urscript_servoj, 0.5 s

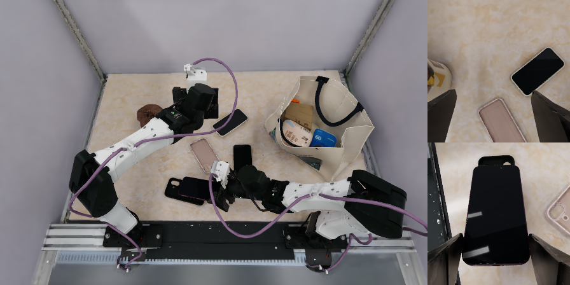R joints 65 76 25 29 -9 -2, 134 32 101, 25 89 -39, 96 -29 -4, 72. L joints -42 92 78 -21 -37 -21, 389 81 235, 88 1 -47, 0 -100 -2, 86. Camera -163 -5 955, 49 4 -87, 1 -100 -4
servoj([1.1284, 1.3307, 0.4301, 0.5001, -0.1506, -0.0389]) # right
rq_move(43) # right
servoj([-0.7277, 1.6076, 1.3624, -0.3731, -0.6451, -0.3735]) # left
rq_move(2) # left

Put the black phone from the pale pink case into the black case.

servoj([1.1408, 1.3329, 0.3893, 0.5116, -0.1556, -0.0483]) # right
rq_move(77) # right
servoj([-0.7277, 1.6076, 1.3624, -0.3752, -0.6450, -0.3735]) # left
rq_move(0) # left
